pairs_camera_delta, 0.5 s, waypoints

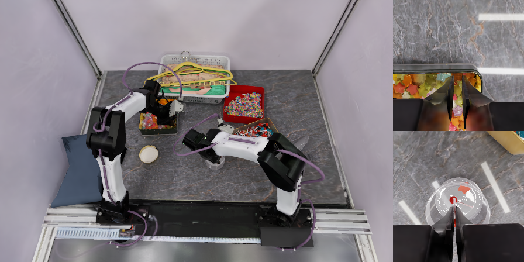R 75 99 1015, 28 -1 96, 86 44 -24, 1. L -105 -37 1107, 68 34 65, -1 89 -46, 10. Camera 989, -4 -50 -87

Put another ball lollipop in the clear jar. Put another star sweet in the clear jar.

R: position x=+6 y=+2 z=+7 rotation rx=+0.5 ry=+2.5 rz=-2.0 grip=-1 | L: position x=+0 y=+0 z=+1 rotation rx=+0.2 ry=+0.0 rz=+0.0 grip=-5
